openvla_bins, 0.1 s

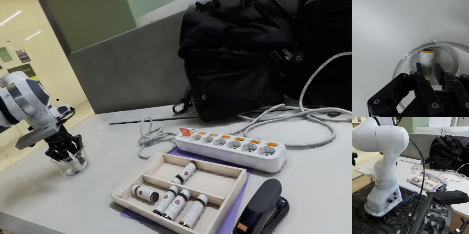R -358 164 780, 43 83 35, -90 42 9, 28. Camera 351, -30 -88 -37

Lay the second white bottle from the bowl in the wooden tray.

126 129 128 128 126 132 80
